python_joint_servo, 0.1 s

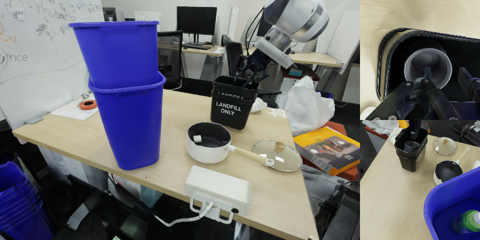R joints -21 19 4 -116 39 146 10, 653 -143 217, 39 27 -88, 76 44 48, 43. Camera 260 508 465, 66 -54 -53, -62 -78 2
arm.servo_j([-0.367, 0.328, 0.077, -2.021, 0.687, 2.550, 0.182])
arm.gripper.move(0.043)

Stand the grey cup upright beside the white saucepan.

arm.servo_j([-0.364, 0.369, 0.083, -1.968, 0.692, 2.576, 0.170])
